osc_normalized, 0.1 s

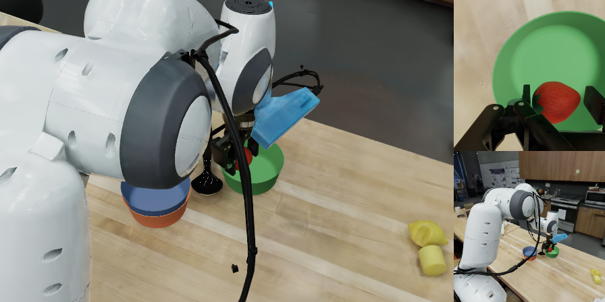R 598 -64 30, 0 1 -100, -90 44 1, 61. Camera -141 -240 876, 65 18 -73, 27 -96 0

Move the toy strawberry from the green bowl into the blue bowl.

[0.000, 0.000, 0.000, 0.000, 0.000, 0.000, -0.39]
